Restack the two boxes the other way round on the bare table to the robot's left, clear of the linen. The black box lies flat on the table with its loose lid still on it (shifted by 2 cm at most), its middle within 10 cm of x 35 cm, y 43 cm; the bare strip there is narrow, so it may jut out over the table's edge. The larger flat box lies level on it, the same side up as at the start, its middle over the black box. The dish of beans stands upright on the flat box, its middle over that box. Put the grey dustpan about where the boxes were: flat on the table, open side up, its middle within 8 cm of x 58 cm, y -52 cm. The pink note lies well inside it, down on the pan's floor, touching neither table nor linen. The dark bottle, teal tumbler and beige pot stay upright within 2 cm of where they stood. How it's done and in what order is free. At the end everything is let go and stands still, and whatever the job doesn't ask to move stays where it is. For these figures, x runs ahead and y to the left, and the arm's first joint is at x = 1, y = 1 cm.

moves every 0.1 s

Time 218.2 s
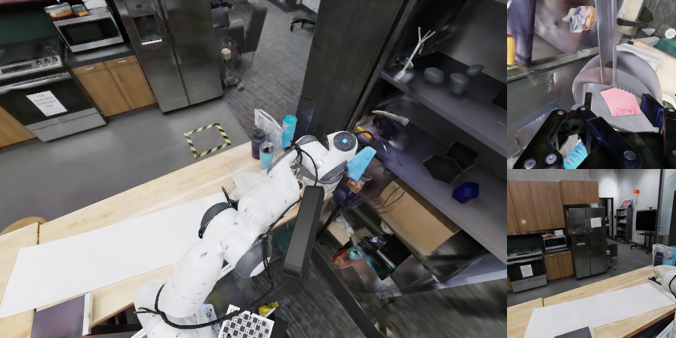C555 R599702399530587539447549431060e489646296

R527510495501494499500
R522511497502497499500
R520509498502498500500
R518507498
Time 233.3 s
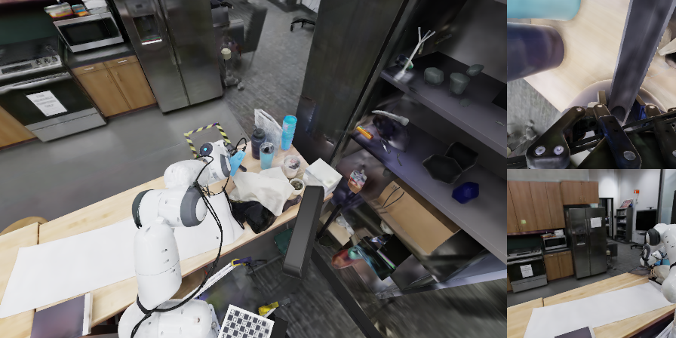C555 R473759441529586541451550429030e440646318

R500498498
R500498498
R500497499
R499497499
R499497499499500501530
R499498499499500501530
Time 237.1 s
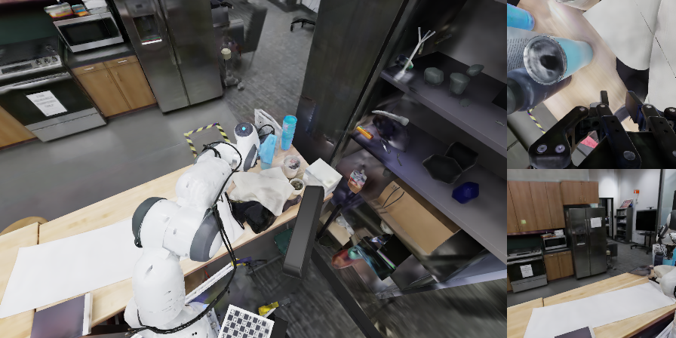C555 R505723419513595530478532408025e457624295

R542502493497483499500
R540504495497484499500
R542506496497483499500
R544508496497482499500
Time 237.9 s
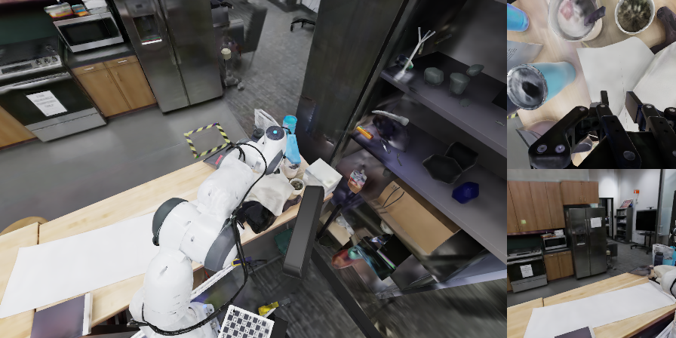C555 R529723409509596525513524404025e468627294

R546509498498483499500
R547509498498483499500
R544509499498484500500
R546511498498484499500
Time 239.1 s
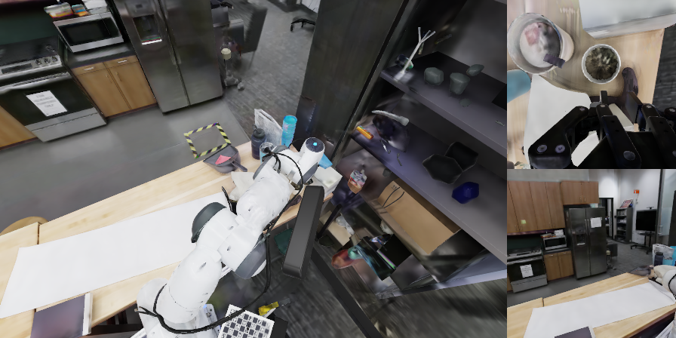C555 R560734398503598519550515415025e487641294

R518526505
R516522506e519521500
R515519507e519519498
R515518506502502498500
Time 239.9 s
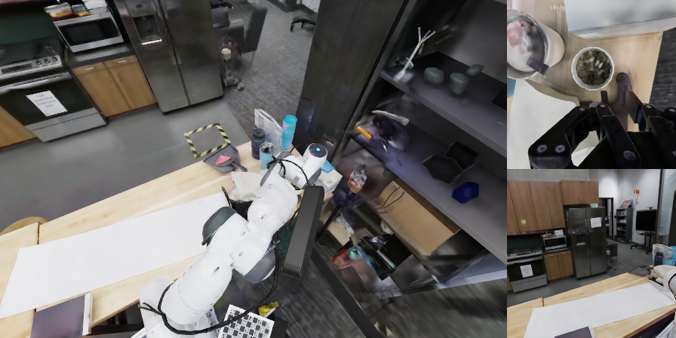C555 R563741397503598518553514416025e492645293

R511514508503504499500
R511511507503504499500
R511510507503504499500
R510509508502504499500
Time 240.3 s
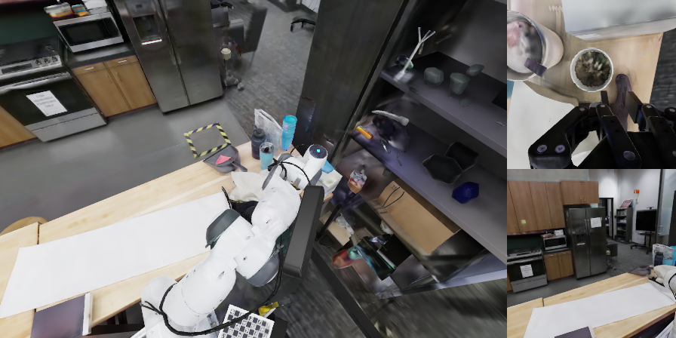C555 R564742397503598518552514416025e494647291

R509509508502504499500
R508510507502503499500
R506508505
R504505503
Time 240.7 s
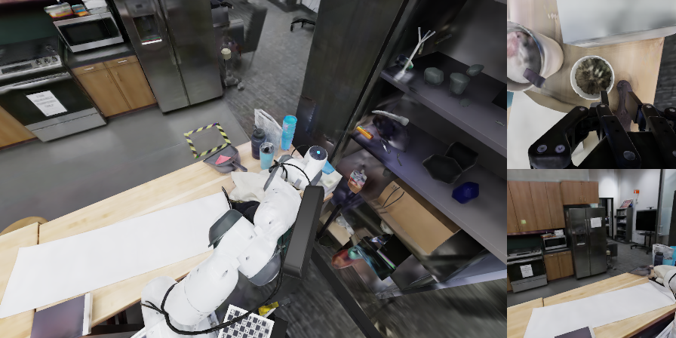C555 R566745399504598520550515415025e496649292

hold
R500497500
R499496500
R498497499
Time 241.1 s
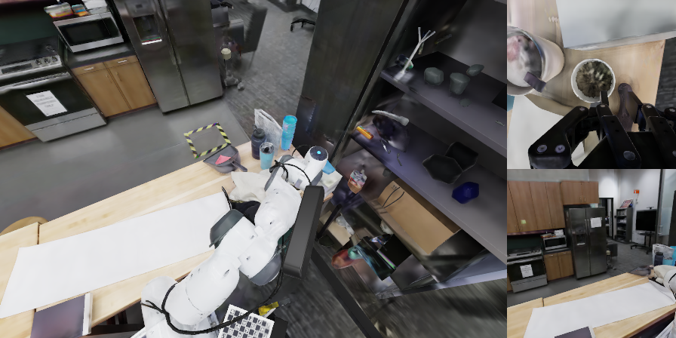C555 R566745400504598521550516415025e496650292

R498499498
R498500497
R498500497
R498500497
R498500497
R498500497
R499514498
R500529500
R501538501
R503543504
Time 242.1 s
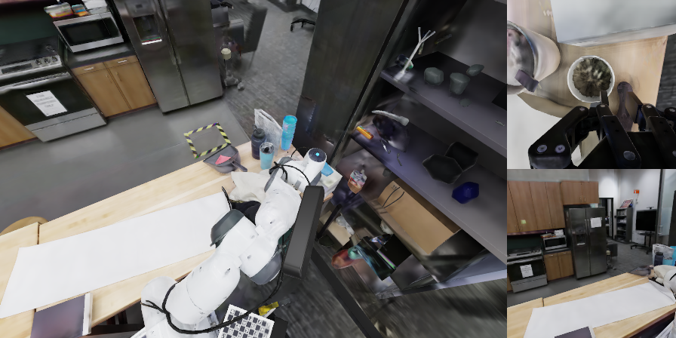C555 R565750399504598519550515415025e497652293

R505541507e513529504
R507535508e514529503
R507528509
R508518510503501500500
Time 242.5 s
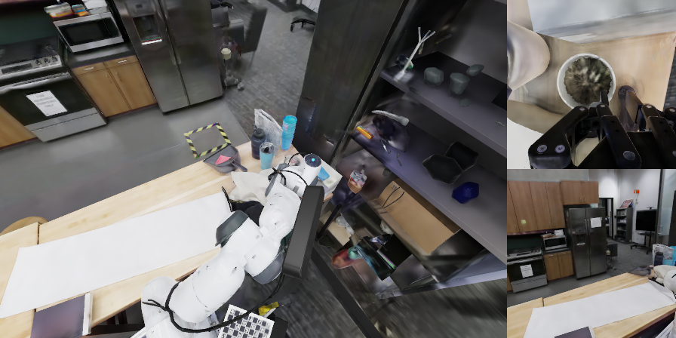C555 R565761399504598517551512415025e499657294

R508514509503501501500
R508511508503501501500
R507511508503501501500e511518497
R506510507503501500500e511517495
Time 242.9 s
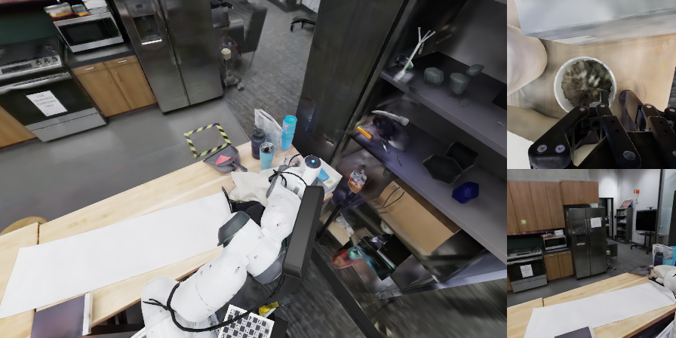C555 R566763399505598517551512415025e500660295

R506511507503501501500
R506511505503501501500
R506512505503501501500
R506510505503501501500
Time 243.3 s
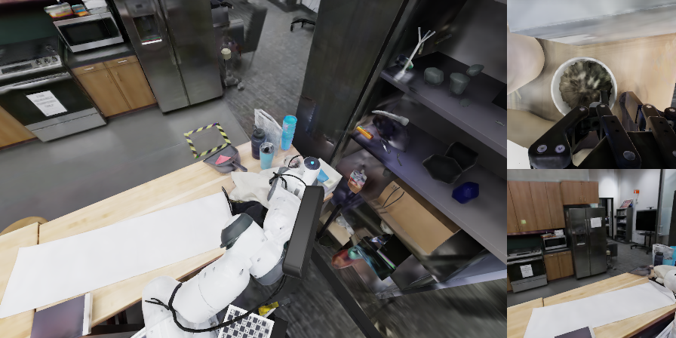C555 R566766399505598517551512415025e501662294

R505507506503501501500
R506505507504501501500
R506503507504501501500
R506503506504501501500
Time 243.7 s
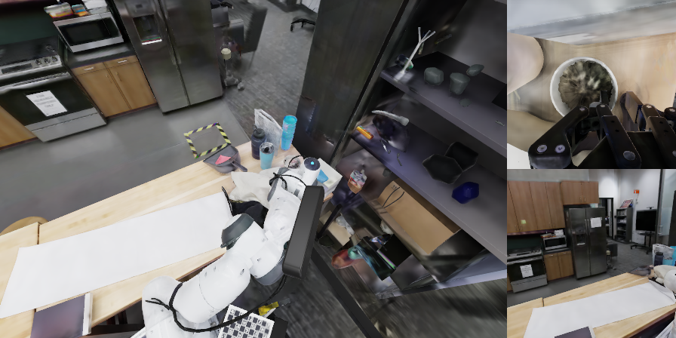C555 R566767399504598517551513415025e502663294

R506503506503501501475
R505503505503501500475
R504503503502501500478
R502502502501500500487
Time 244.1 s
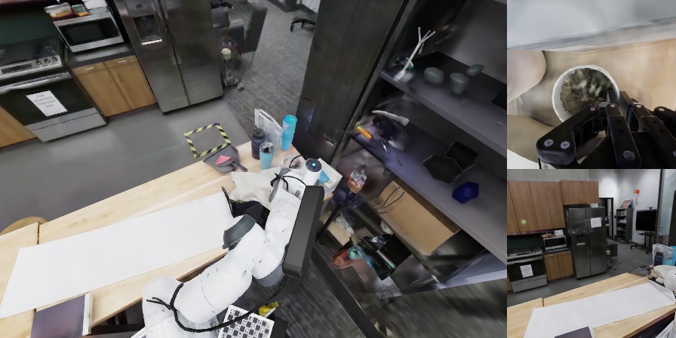C555 R567767401504598520550515415007e503664294

R500501501500500500494
R499501500500500500494
R498501500500500500494
R498501500
R498501500
R498501500
R498501500
R498501500
R498501500
R498501500
R498501499
R498501499
R498501499
R498501499
R498501499
R498501499
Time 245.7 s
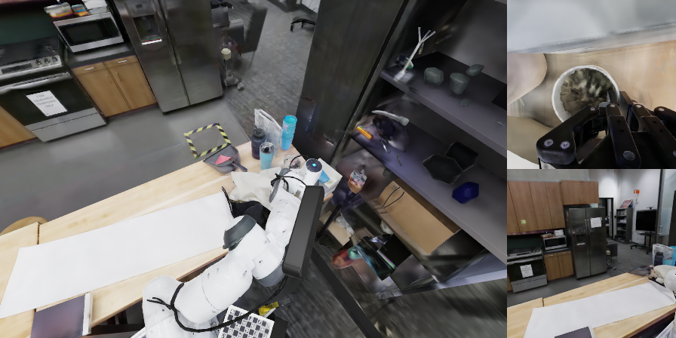C555 R567767401504598521550516415007e503664294

R498501499
R498501498
R498501498
R498501498
R498477499
R498453499
R499429499
R500409495
R501422492
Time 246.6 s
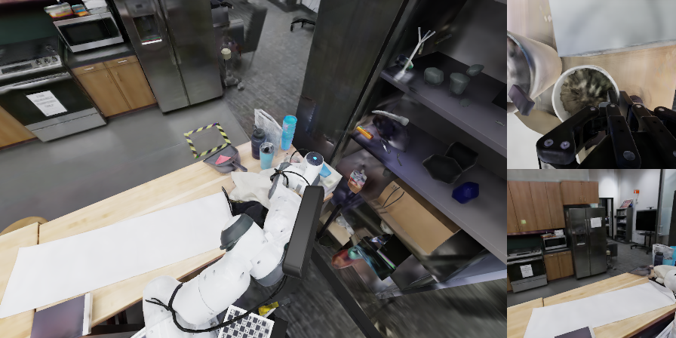C555 R567754404505597522550516415007e501659293

R499421490
R497422490
R486425491498500503494
R476426492498501502494e485462483
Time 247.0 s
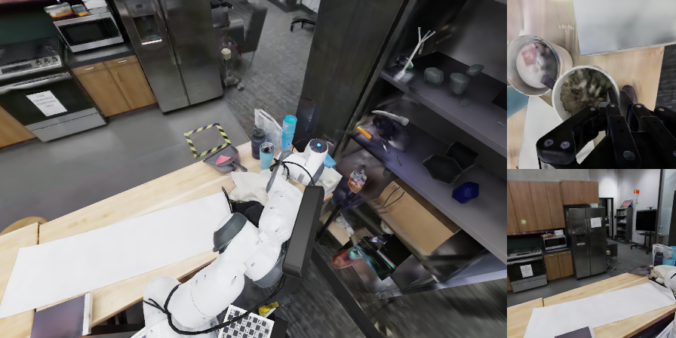C555 R566735403506598521550515415007e498651290

R465439492e483459481
R456453490499502502494
R453466486498502501494
R465477484497502500494
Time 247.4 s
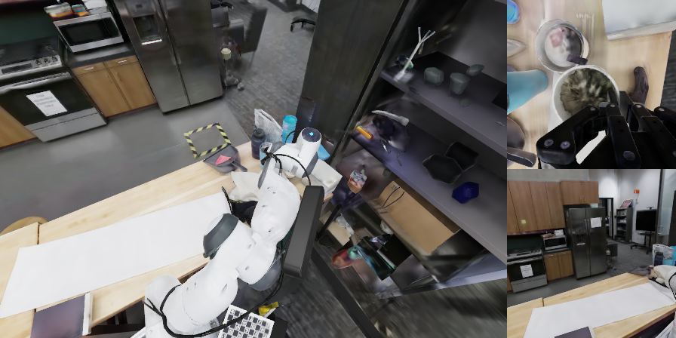C555 R554724404504598521549516414007e494642287

R466479485
R464478487500502500494
R459476489500503500494
R466476489
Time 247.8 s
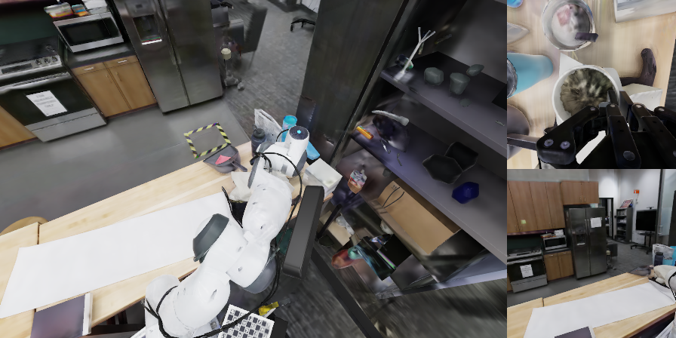C555 R542723403504598519548515414007e490636284

R464475488
R462475487
R458476487
R467478487
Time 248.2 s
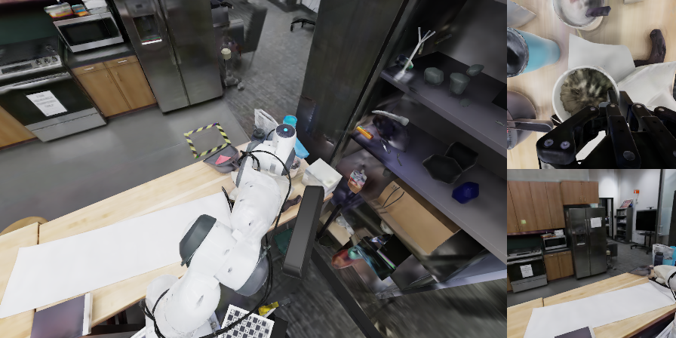C555 R530720402504598519547515413007e484630282

R466479486
R464479485501500499494
R459480484
R469480486
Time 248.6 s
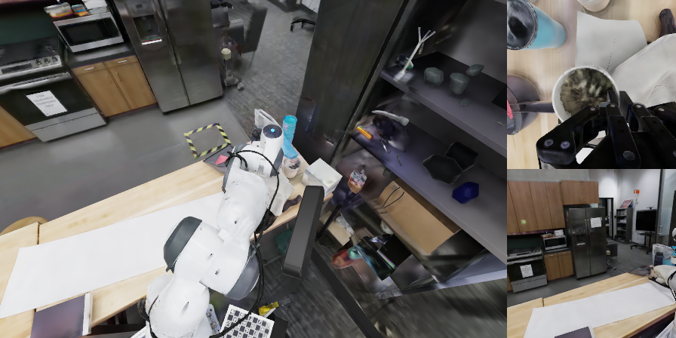C555 R518719400503598519548515414007e478624279

R468481484501499498494
R466482483502498498494
R461483482502498499494
R470484484
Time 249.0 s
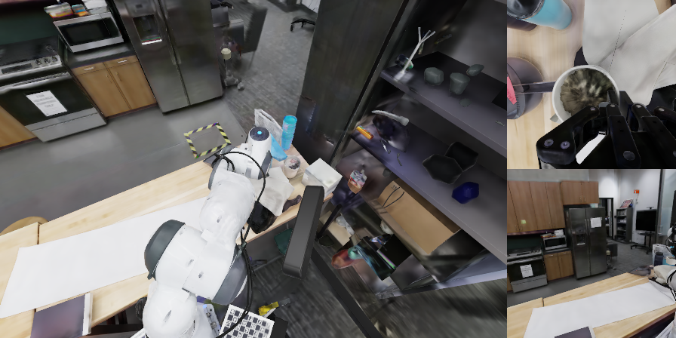C555 R506719397502598519549516414007e471619276

R470484483501496498494
R469485483501495497494e453479487
R464486482502494498494e447480487
R472485485502494497494
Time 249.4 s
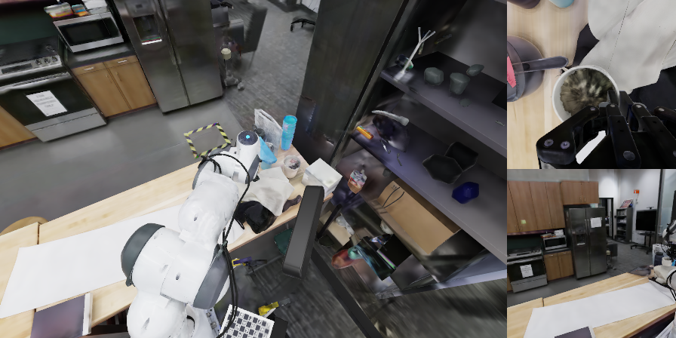C555 R495720393500598519552516416007e462615274

R470484485502494496494
R467484485502493496494
R461486485502492497494
R469486488502493497494
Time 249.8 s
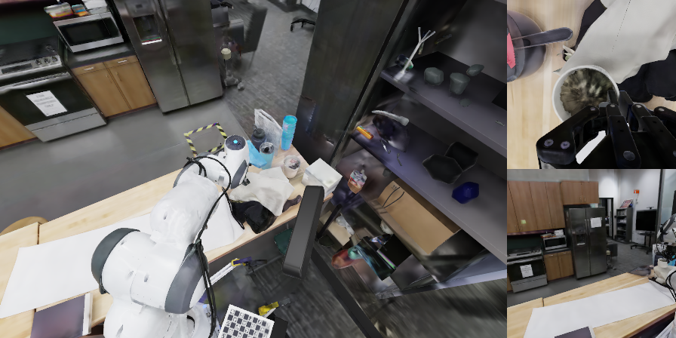C555 R484720388499598519556516419007e451612271

R468486488502493496494
R466486488502493496494
R460486488502492497494
R467485492503493497494
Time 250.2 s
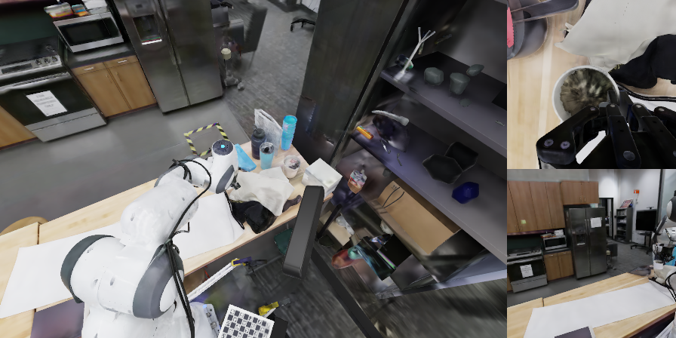C555 R473722383499598518560515421007e440610268

R466485492503492497494
R464485491503492497494
R459487490503491498494e464499476
R466486493503492498494e473499478
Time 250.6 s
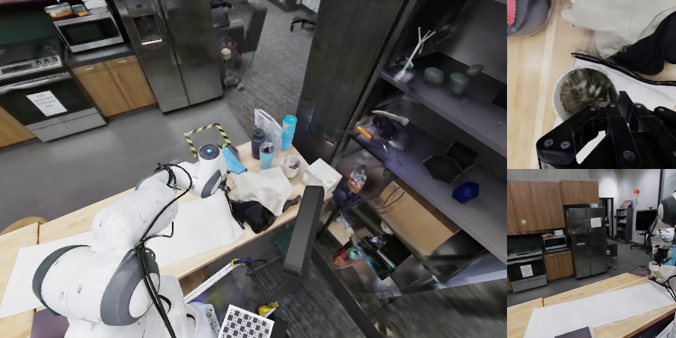C555 R462723378499599517564514425007e430609264

R463485494504492498494
R461485494504492499494
R456486493504491499494
R463485495504492499494e484500476
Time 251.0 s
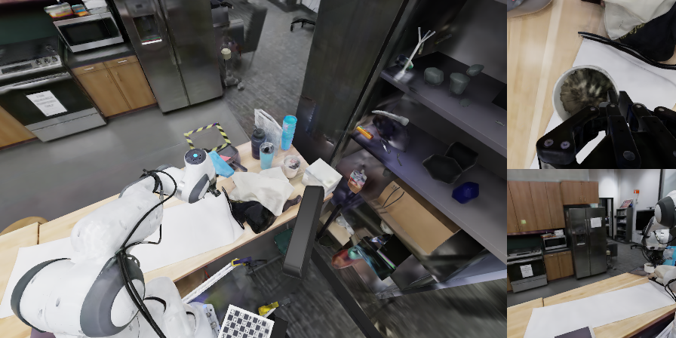C555 R451724374499599517568513428007e425609259

R462485494504492499494e487500474
R460486494504492500494
R455488493504492500494
R461487496504494500494
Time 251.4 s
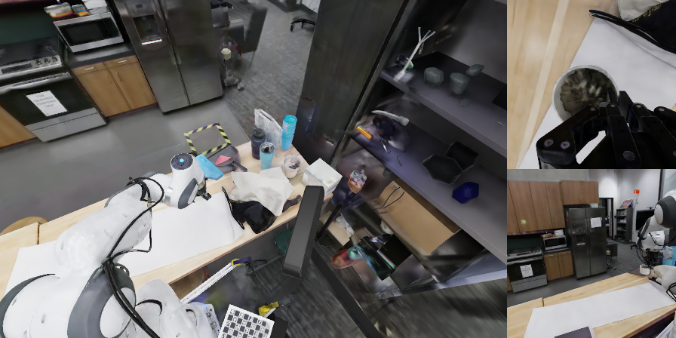C555 R441725370498599517573513433007e423609254

R459486494504494500494e492501475
R458486493504493500494e495501474
R452486491503493501494
R461486494503494501494
